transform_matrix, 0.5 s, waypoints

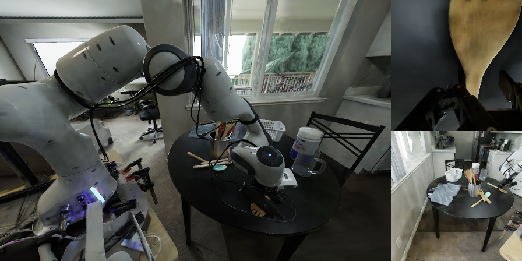R 575 -417 18, 41 -1 -91, 8 100 2, 46. Camera 72 -497 579, 59 67 -46, 74 -67 -3
matrix: -0.911 0.080 0.405 0.575 0.083 0.996 -0.010 -0.417 -0.405 0.025 -0.914 0.018; gripper: 0.046

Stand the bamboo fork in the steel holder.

matrix: -0.905 0.080 0.417 0.583 0.074 0.997 -0.032 -0.426 -0.419 0.002 -0.908 0.003; gripper: 0.000
